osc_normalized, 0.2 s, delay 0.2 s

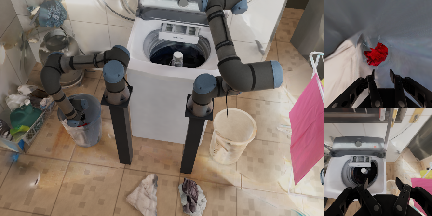R 381 -299 1277, 48 2 -88, 3 -100 0, 88. L 136 642 249, 8 -16 -98, 49 -85 18, 50. Camera -1080 -152 2264, 59 7 -80, 15 -99 3

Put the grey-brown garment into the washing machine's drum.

[0.000, 0.000, 0.000, 0.000, 0.000, 0.000, -1.00, 0.007, 0.010, 0.271, 0.025, 0.033, 0.124, -0.13]
